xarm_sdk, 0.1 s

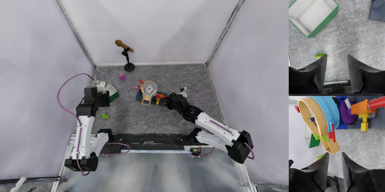R 235 -88 191, 77 41 -50, -20 -59 -79, 27. L 216 296 236, 71 -6 -70, -9 -100 -1, 39. Camera -173 0 971, 50 5 -87, 1 -100 -5
right.set_servo_cartesian([234.8, -87.9, 191.0, -122.4, -21.5, -49.0])
right.set_gripper_position(268)
left.set_servo_cartesian([216.0, 296.4, 236.3, -179.5, -45.6, -5.7])
left.set_gripper_position(396)

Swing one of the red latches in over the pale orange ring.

right.set_servo_cartesian([241.5, -81.3, 196.2, -121.9, -21.3, -48.9])
right.set_gripper_position(271)
left.set_servo_cartesian([216.0, 296.4, 236.3, -179.6, -45.6, -5.7])
left.set_gripper_position(405)
